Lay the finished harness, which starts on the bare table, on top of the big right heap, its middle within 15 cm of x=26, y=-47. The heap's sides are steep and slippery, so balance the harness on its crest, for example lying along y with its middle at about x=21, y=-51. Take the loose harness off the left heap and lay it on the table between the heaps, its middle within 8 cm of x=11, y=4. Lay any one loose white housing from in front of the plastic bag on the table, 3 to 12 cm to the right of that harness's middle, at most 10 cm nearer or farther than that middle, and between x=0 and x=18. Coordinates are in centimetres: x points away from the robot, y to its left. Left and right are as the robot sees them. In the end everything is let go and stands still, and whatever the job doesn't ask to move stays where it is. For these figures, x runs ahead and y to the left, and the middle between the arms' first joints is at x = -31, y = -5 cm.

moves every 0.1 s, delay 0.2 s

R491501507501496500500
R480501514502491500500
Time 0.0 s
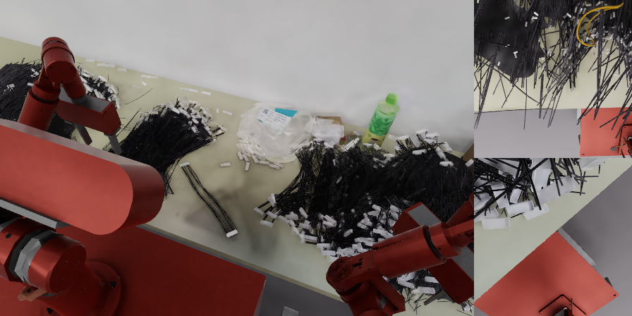C551 R590673312503600498544497410094e547649304 L404671404501600500592499462094e374647376

R465502524504485500492
R454503531505480500492
R447504535505477500491e471509486
R444504537505476499494e486516484
R444505536505475499492
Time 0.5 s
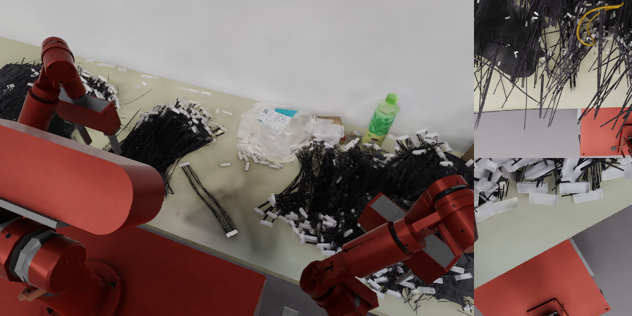C551 R571674326503600506569502427084e536650302 L404671404501600500592499462094e374647376

R445505536505475500494
R445504537505475500492
R445504536506475499493
R445504536506475499491
R445504536505476499493
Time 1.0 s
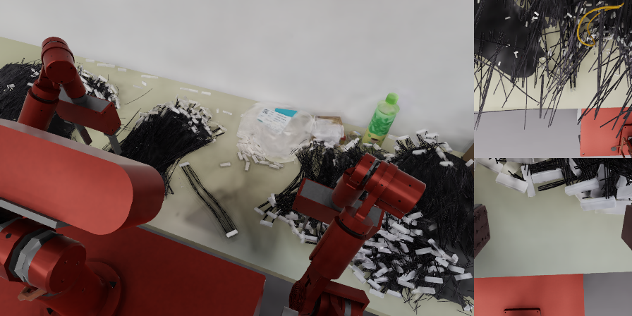C551 R542677346500598518594506466072e531654297 L404671404501600500592499462094e374647376

R446504536505476499492
R446503536505475499494
R446504535505476499491
R446506535505476499493
R445512532507476500493
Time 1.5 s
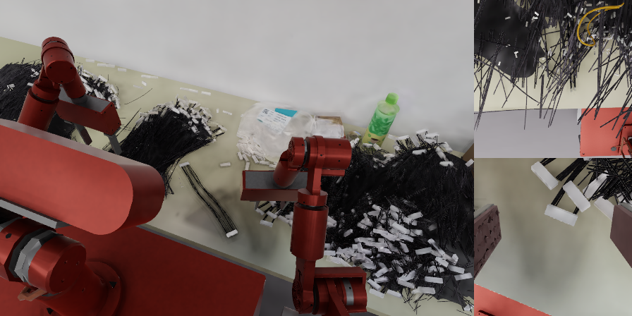C551 R513680365492596525599505511057e532653300 L404671404501600500592499462094e374647376

R445517529509476501495
R449524522511480504500
R452527518513484507500
R465524509509489506500
R478517504506493504500e509509495
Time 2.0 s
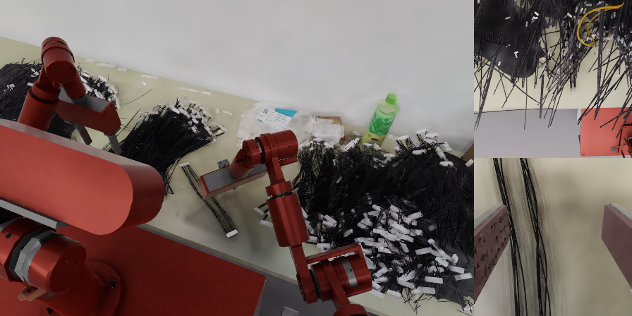C551 R484689380475589538587503550051e534651302 L404671404501600500592499462094e374647376

R489509502503497502500e511504500
R499503499
hold
hold
hold
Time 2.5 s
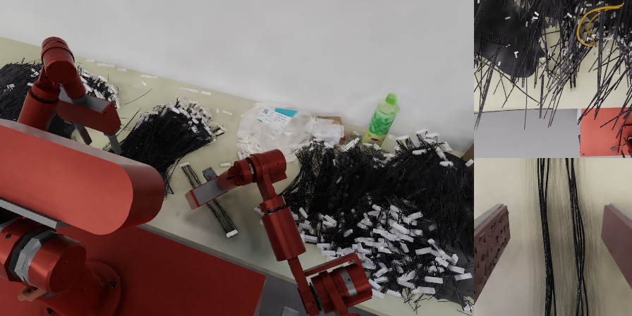C551 R477694381469586540583504556051e535655299 L404671404501600500592499462094e374647376

R501508502
R501515504
R499518506
R497519506e505498504
R497514505e507496506
R497507504
R500504502500500499460
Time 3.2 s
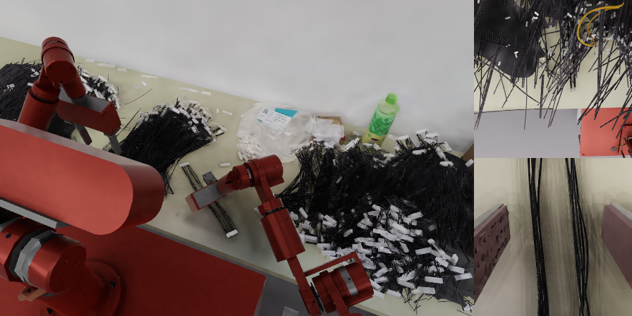C551 R476702383469586540583504556051e536655299 L404671404501600500592499462094e374647376

R500501500500500500460
R501500500500500500465
R500500500500500500470
R500500500500500500470
R500500500499500500470
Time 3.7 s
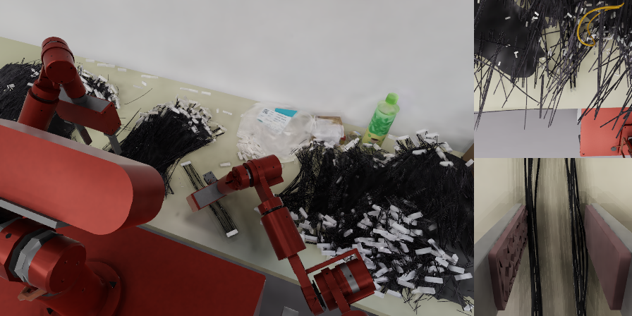C551 R476703384470586541583503556030e537655300 L404671404501600500592499462094e374647376

hold
hold
hold
hold
R505490501500503501490
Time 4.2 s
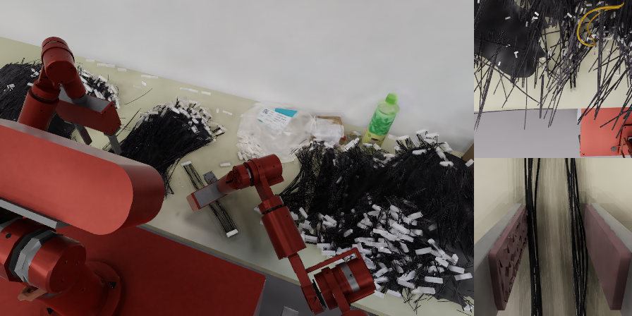C551 R477703384470586540583504555030e537654300 L404671404501600500592499462094e374647376

R510479502500506501490
R519464503499510502490
R527453504499514502490
R530458503499515502490
R531466501499515502490
R536474499501522502490
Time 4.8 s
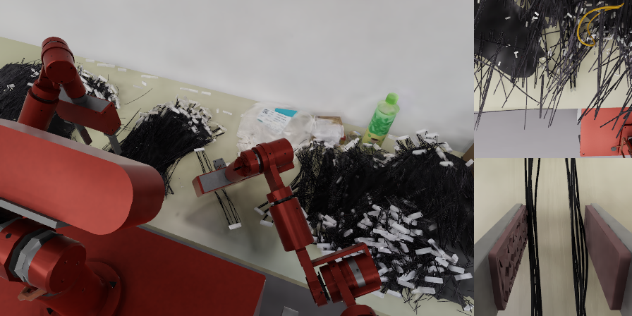C551 R486685385475586544592508538030e540652303 L404671404501600500592499462094e374647376

R539477497502528502490e510502500
R546483494502531501490e510504499
R553486493502533501490
R556488491502534501490
R556489491503534501490
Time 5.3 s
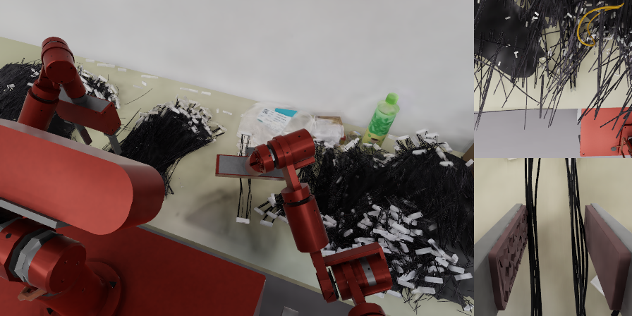C551 R509673383498584554599511487030e544651304 L404671404501600500592499462094e374647376

R556489491503534502490
R556489490502534502490
R556488490502535501490
R556487491502535501490
R555488490502534502490
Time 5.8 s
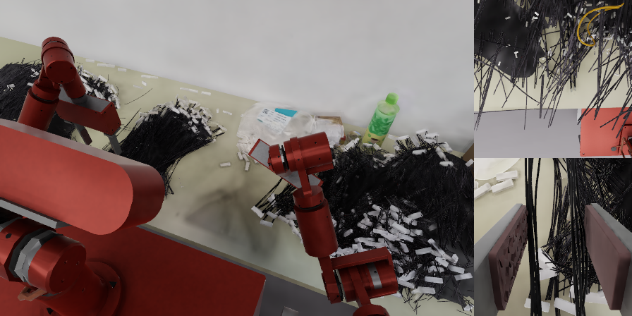C551 R539667379530582549570516431030e547651304 L404671404501600500592499462094e374647376

R555489489503534502490
R550492488502531501490
R545494488502528501490
R541496488500521500490
R540497488498515499490
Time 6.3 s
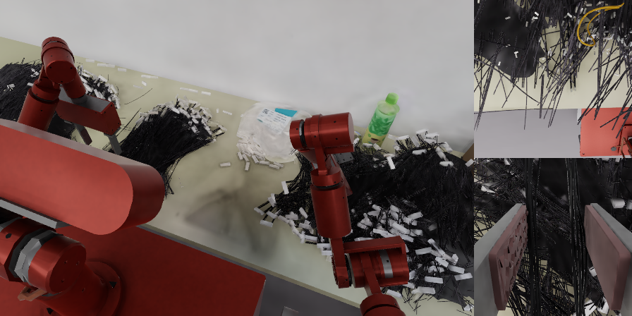C551 R567663373550582527518521404030e552646308 L404671404501600500592499462094e374647376

R550498483497515498490
R559500478497518498490
R562501476497519498490e521498498
R561502475496518498490e518498498
R552504478496516498490
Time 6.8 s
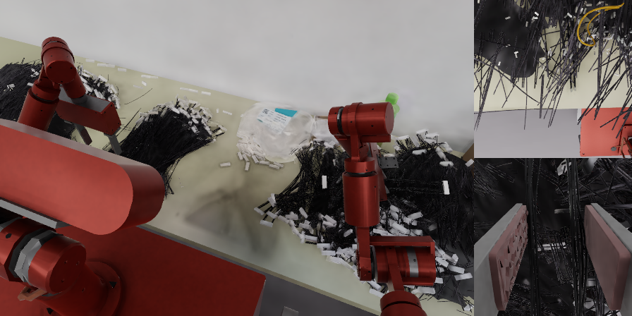C551 R595662363558581506488516402030e562643309 L404671404501600500592499462094e374647376

R544505482497514498490
R527509489497508499490
R514513494496504500490
R506514497497502501490e493502500
R502515499497500502490e491503500
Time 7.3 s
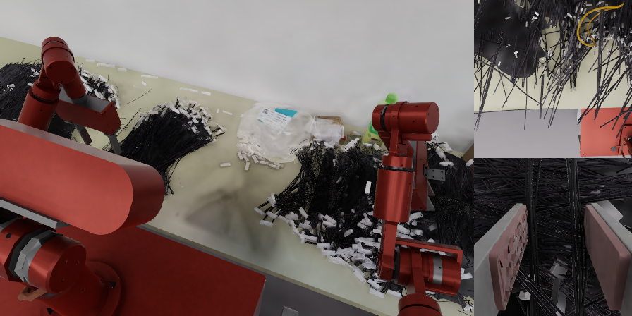C551 R614666355560579488469510406030e569642309 L404671404501600500592499462094e374647376

R499510500
R499503500
hold
hold
R500500500500500500514
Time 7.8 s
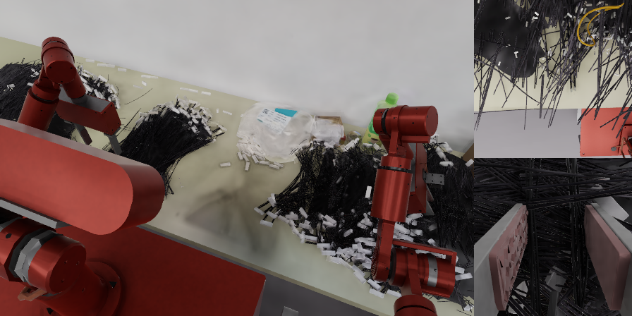C551 R615670355559579486468507406030e568643309 L404671404501600500592499462094e374647376

R500500500500500500513
R500500499500500500508
R501500502
R500500502
R500500502
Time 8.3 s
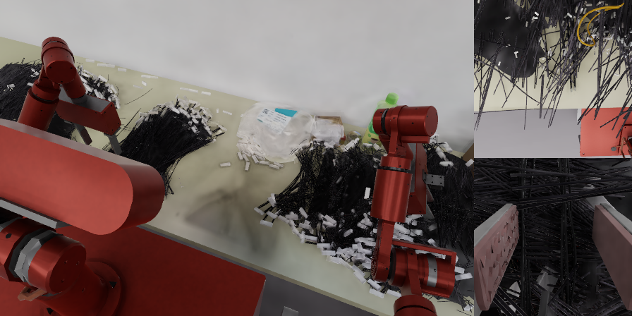C551 R615670354559579485467506406040e567642309 L404671404501600500592499462094e374647376

R498491503
R496483504
R491474507503500499500
R489467509507500497500
R490472509507500497500
R493481506506500498500e489495505
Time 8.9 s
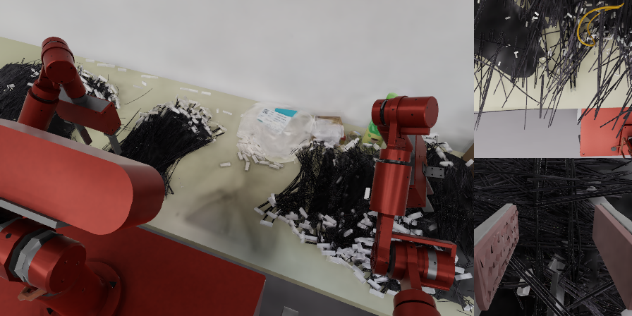C551 R612661357560579489468512406041e566639311 L404671404501600500592499462094e374647376

R496490503503500499500e491498502
R498498501
hold
hold
hold
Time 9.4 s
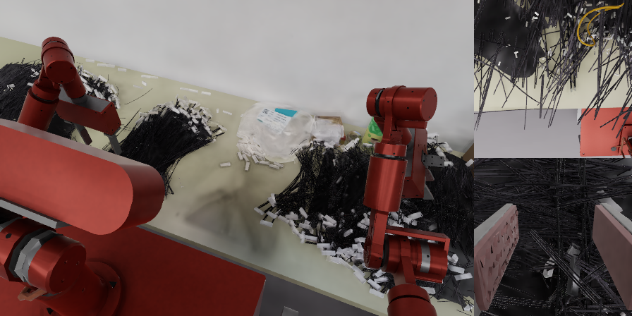C551 R610655358562578494469517407041e564637312 L404671404501600500592499462094e374647376

L504504507501499500490
L508509514501498500490
L514516526502497500471
L519521535503496500474e496491506
L521524538503496499464e500491507
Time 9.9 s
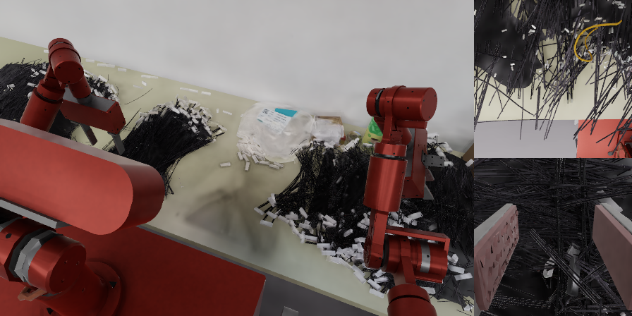C551 R610655358562578494469517407041e564637312 L408676409501600501594499465072e375646377

L521526539503496499471
L516522529502498500479
L512517520501500500489
L506512511500500500495
L502509503
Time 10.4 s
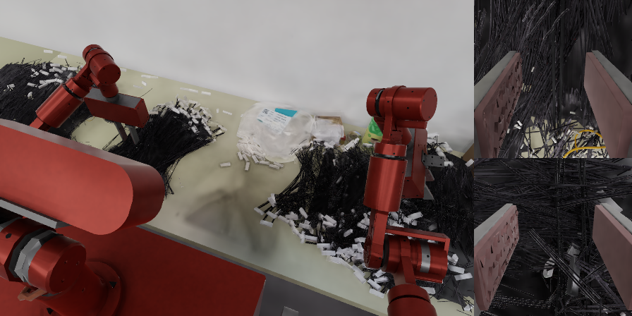C551 R610655358562578494469517407041e564637312 L417688426502600505595500470030e376643379

L501504500
hold
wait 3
L500512501500499500494
L499524502500499500494
L499523500
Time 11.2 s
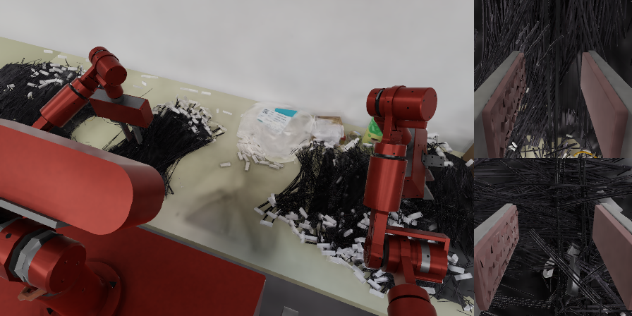C551 R610655358562578494469517407041e564637312 L418691428502600505596500470026e377643379

L500517500
L500508500500500500476
L500501500500500500476
L501500499500499500491
L501498500500499500494
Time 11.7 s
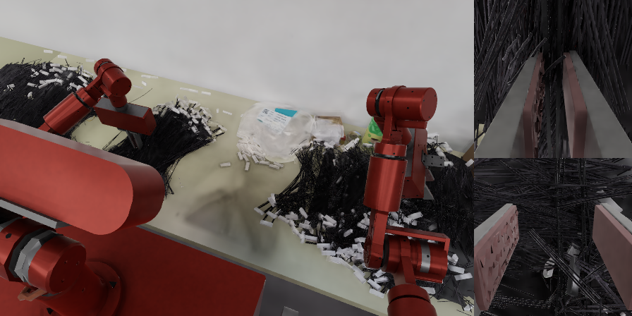C551 R610655358562578494469517407041e564637312 L418698428502600505595500470008e376645377

L500499500500500500494
L500500500500500500494
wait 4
L496490501
L492480503
L489467505
L486457506
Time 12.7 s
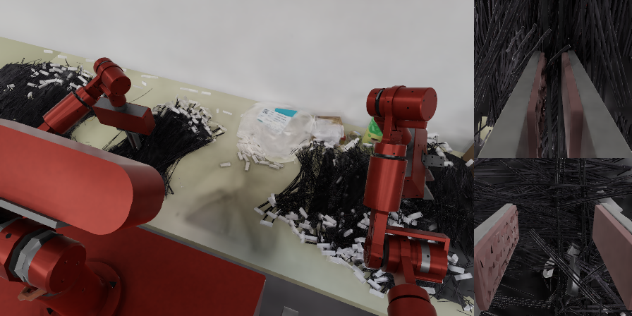C551 R610655358562578494469517407041e564637312 L416694428501600505596500471008e376644378

L499464499500498500494
L513475491499496500494
L532490481498493500494
L545501474498490500494
L553506469498490500494
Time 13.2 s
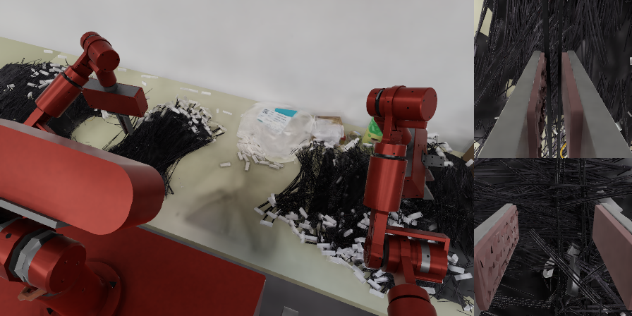C551 R610655358562578494469517407041e564637312 L419679426501600503598500478008e382638380

L554507468498490500494
L555507468497490500494
L555507468497490500494
L555506467498490500494
L556506467498490500494
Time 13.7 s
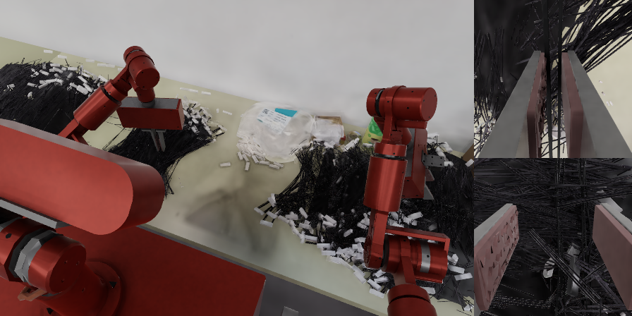C551 R610655358562578494469517407041e564637312 L447683409500600499600500498008e402640374

L553511469497490500494e531490488
L550514471497490500494e525488491
L541523478497494500494
L535531483497499499494
L523530489
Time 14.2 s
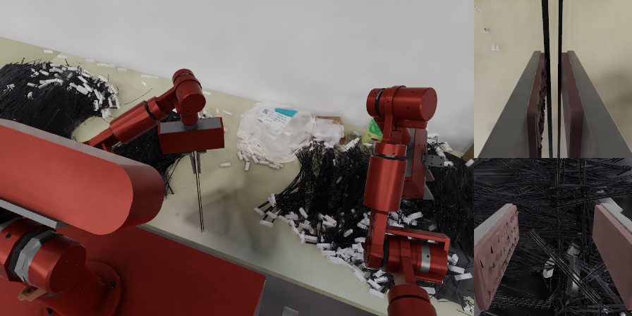C551 R610655358562578494469517407041e564637312 L474691394501600494599500515008e418637368

L514525494498500500494e502494503
L506519497e496494508
L501514500
L500508501501500500518
L500502500500500500518
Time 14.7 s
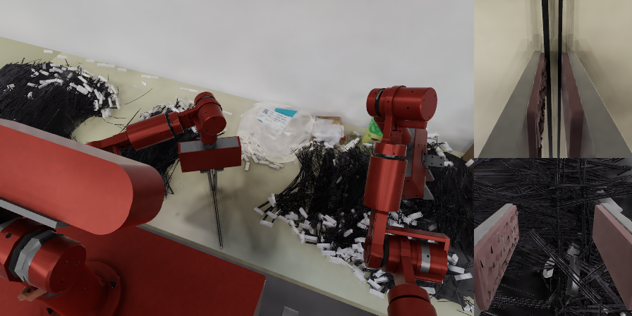C551 R610655358562578494469517407041e564637312 L481703391501600491599500516008e422635366

L500501500500500500509
hold
hold
hold
hold
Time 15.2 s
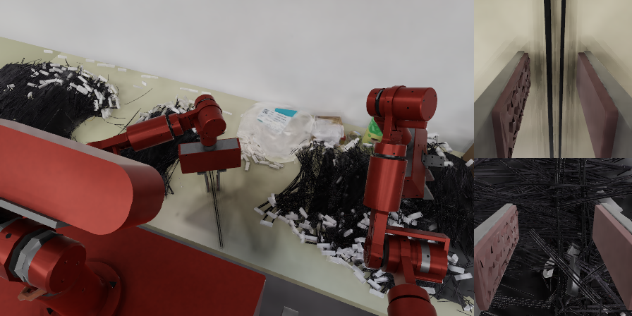C551 R610655358562578494469517407041e564637312 L481704391501600491599501516024e421635367

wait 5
L500491501501507499500
L501482503502514498500
L502476508503522498500
L503472512505528497500e495477517
L505479513505527497500e493480516
L504489513504525497500
L506493517505531497500
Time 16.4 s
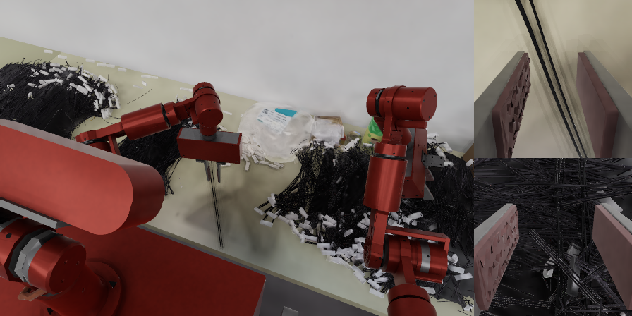C551 R610655358562578494469517407041e564637312 L482692396503600497596496474024e420629371

L507495522506538496500
L508497524506539495500
L508500525506539496500
L507502521505533497500
L506503516504526497500
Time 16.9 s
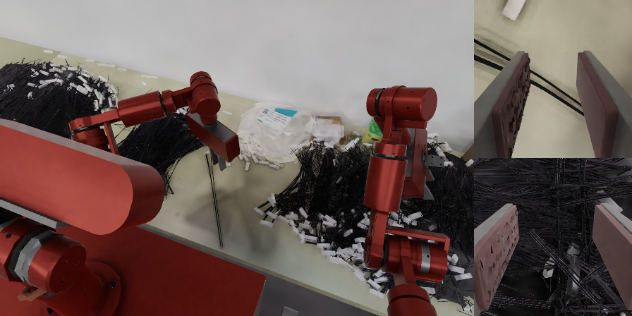C551 R610655358562578494469517407041e564637312 L486691406511599502556496417024e418623375

L505507515504522497500e501501498
L505510515503520497500e504500497
L504510509502512498500
L502509502501504499500
L500505500
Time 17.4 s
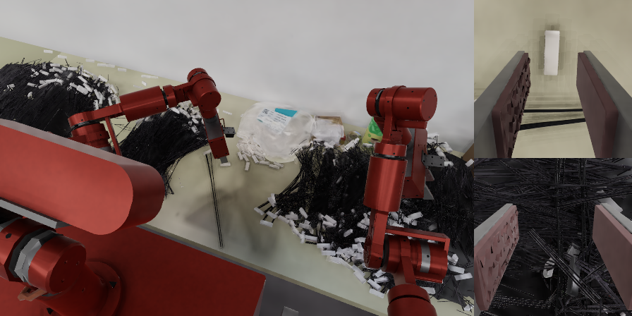C551 R610655358562578494469517407041e564637312 L488695414516599503521500402024e419621375

hold
hold
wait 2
L501511501500501500500
L501521502499502501500
L501520501
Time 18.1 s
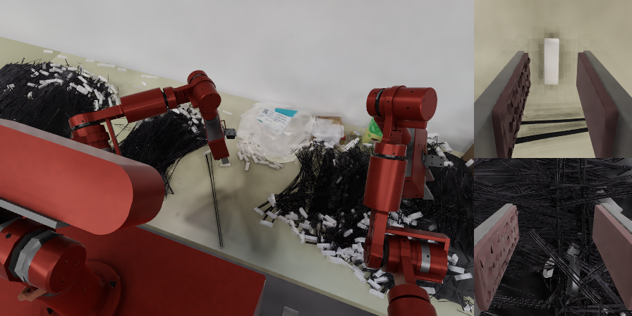C551 R610655358562578494469517407041e564637312 L489697414517598504519500402024e420622375

L503513499e505503495
L502506500501500499476e500504498
L500502500500500500476e497504501
L499501500500500500491
L500500500500500500493
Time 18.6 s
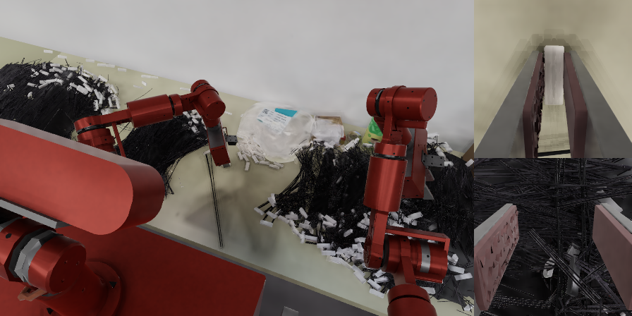C551 R610655358562578494469517407041e564637312 L490703415517598503518500402009e422622373

L499501499500500500493
L500500500500500500493
hold
hold
hold
